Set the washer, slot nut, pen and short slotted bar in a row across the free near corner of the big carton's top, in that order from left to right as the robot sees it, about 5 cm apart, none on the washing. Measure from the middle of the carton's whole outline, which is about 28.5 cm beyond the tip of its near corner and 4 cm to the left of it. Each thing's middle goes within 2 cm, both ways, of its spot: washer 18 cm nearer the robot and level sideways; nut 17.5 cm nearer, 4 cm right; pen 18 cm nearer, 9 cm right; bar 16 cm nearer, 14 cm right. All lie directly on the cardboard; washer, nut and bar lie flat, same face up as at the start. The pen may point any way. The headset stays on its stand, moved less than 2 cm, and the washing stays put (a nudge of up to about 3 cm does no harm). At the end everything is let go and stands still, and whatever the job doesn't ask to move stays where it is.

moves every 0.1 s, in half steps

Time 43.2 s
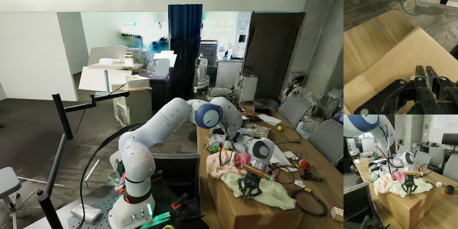C526 R594708405455575451423495564009e530584422

R507508497498504504491
R506504495498504504491
R505502493498504504491
R503500495498504504491
R502498493498504504491
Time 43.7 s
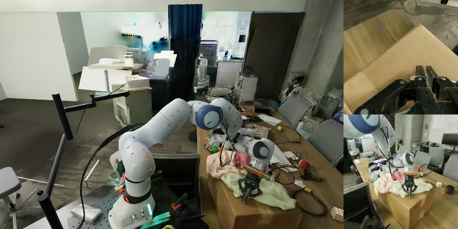C526 R595709405455574451423495564009e531586422

R502498493498504504491
R502500493
R503500495
R502502496
R502500499
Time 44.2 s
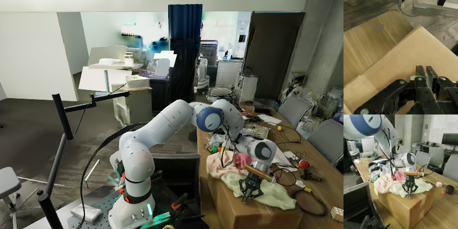C526 R595709405452573452424494565009e532587421

hold
hold
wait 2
R500498497
R500500497
R500504497
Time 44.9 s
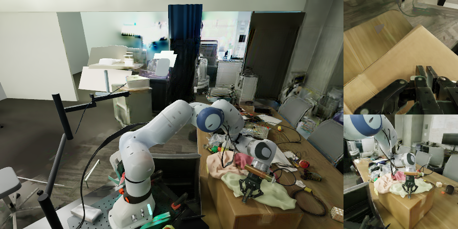C526 R595709405452573452424494565009e532588421

R499506498
R499508498
R499510498
R500512500
R500512500
R503512500
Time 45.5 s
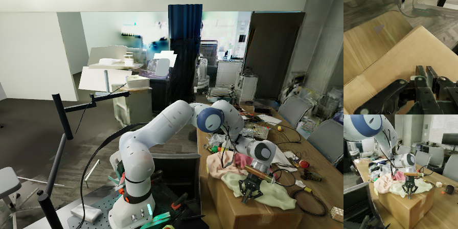C526 R595710404452573451425494565009e532588421

R504512502
R506512501
R506512501
R506512501
R506514501
R506516501
R506518501
R506518501
R500500500500500500491
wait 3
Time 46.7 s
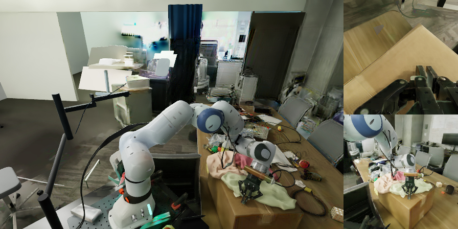C526 R595711404452572451425494565009e532589421

R500500500500500500514
R500500500500500500512
R500500500500500500512
R502502499500500500505
hold
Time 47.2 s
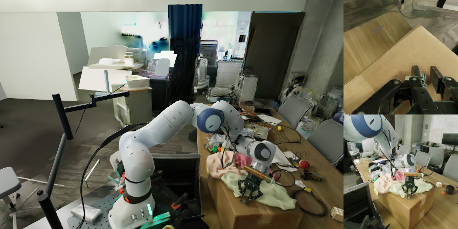C526 R594711405451572451425494565021e532589421

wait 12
R497484500
R496468498
R487438490
R475408484
R441382484503492500535
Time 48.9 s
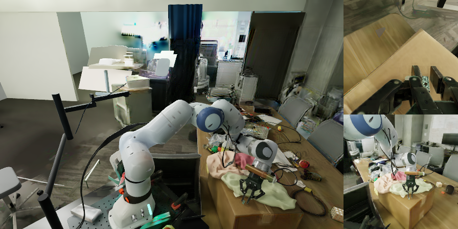C526 R595706403452572451425495566022e530585420

R407364483504484499535
R375382529512458496534
R354408577518436491525
R341438621525416490516
R328456644528406490508
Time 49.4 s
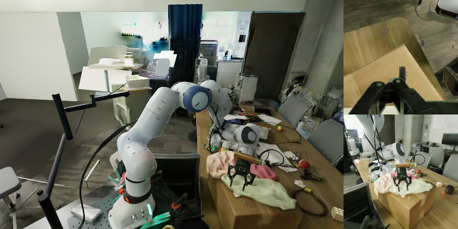C526 R582691413470577444409495542057e514562420

R328464647531400493500
R333468637533398496500
R337466626536398500500
R341466618535396502500
R336466609535394508500
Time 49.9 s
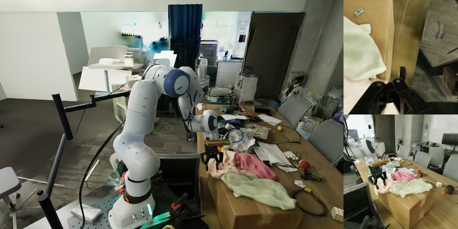C526 R556688443505587451402494480057e491546417

R332468604533392509500
R326470597533388515500
R323470589531386516500
R318472574529384520500
R314474565526384523500
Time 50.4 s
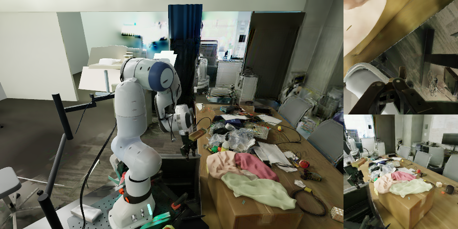C526 R527686465520596478438494422057e474539409

R305478552521384526500
R302480541518384529500
R300484525515384531500
R299486515512384531500
R302488500508386532500
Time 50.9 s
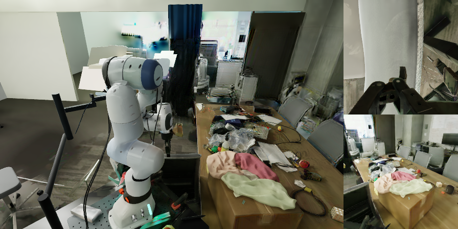C526 R491685475507600496506495400057e465536401

R306490489504388530500
R325492477500400528500
R343496467496412524500
R379496464495430519500
R406494466495446517500
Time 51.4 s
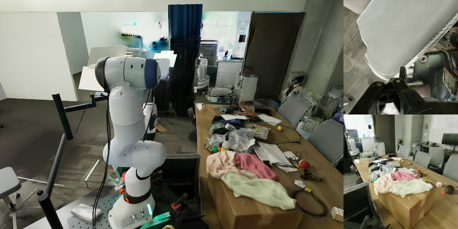C526 R462686475495600494556498417057e463536399

R446494471498466510500
R474492477499480508500
R491492482499490506500
R496492483501494504500
R495492484
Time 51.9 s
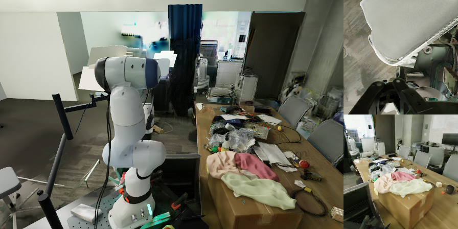C526 R456686473493599492567499426057e462536398

R493490485
R493490485
R497492487
R498494488
R499496493
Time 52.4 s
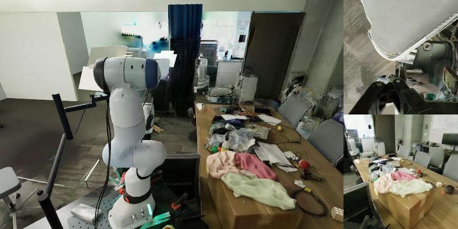C526 R455685472492599493568500427057e463536396

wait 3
R501504504
R501504504
R501504504
R501504504
R501504504
R501504504
R501504504
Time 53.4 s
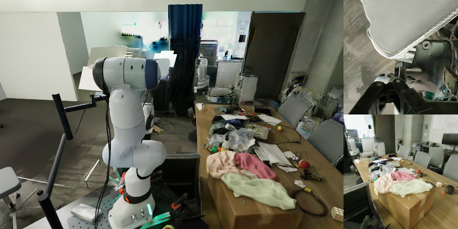C526 R455685471492599493568501427057e463536394

R501502504
R501500504
R501500504
R501500504
hold
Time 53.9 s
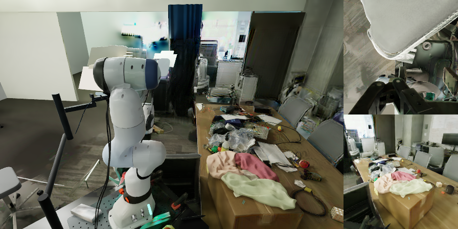C526 R455685471492599492568500427057e463536396

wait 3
R494512499498498501500
R490526500497496505500
R483544501493492508500
R477558503493488508500
R474568506492484509500
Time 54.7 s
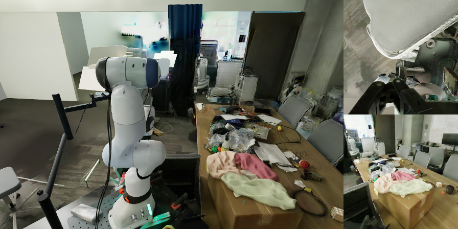C526 R453690471488599489570501429057e462536402

R474574506491484508500
R473576509491482508500
R476576509491482508500
R478572510493488508500
R479568509495496507500
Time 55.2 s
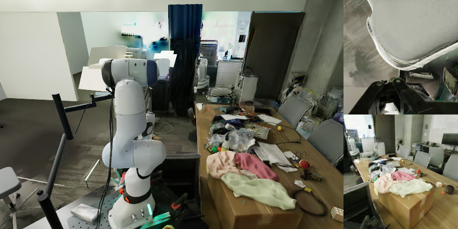C526 R449700471484597483575501434057e460540419

R482558507498504501500
R487550506500510500500
R490540503503512497500
R494532502503514497500e512516534
R496524501503512497500e519514526
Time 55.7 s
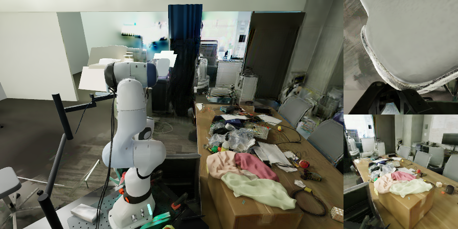C526 R447709471482597483571501430057e458545430

R498518501503514497500
R500514500503512497500
R500512500503512497500
R502510499503510497500
R503510497503510497500e523506510
